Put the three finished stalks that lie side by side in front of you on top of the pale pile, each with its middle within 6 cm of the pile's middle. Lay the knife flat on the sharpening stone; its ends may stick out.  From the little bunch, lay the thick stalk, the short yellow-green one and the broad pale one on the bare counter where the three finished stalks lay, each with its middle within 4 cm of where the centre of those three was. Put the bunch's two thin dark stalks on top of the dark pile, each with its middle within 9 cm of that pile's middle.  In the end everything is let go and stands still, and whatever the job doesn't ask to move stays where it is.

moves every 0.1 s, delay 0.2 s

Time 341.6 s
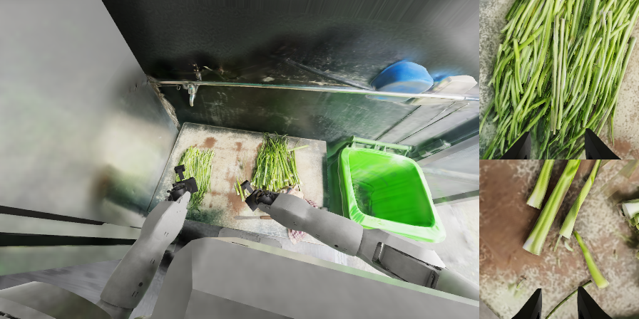C564 R513721295473594521568503573027e614629234 L432701311484585550595500531039e417631181 E513566

R525492488503470500505e531467519
R528495489503474499507
R523497487502475499505
R521499483502474500506e517482504
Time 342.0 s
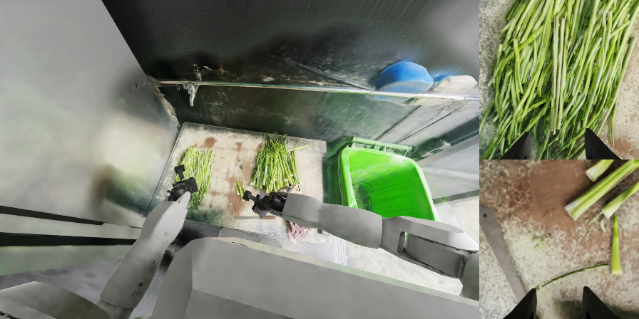C564 R520719287465593510532502595035e625618242 L432701311484585550595500531039e417631181 E513566

R521500485503475501500e515488495
R518508483502483501500
R519518472498489499500
R512518484499495500500e501510480
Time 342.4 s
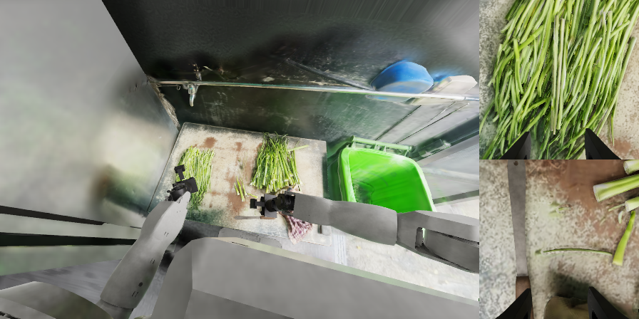C564 R525719283462592502501498600041e630612244 L432701311484585550595500531039e417631181 E513566

R507516497e497516476
R503511500
R504509489
R501504490
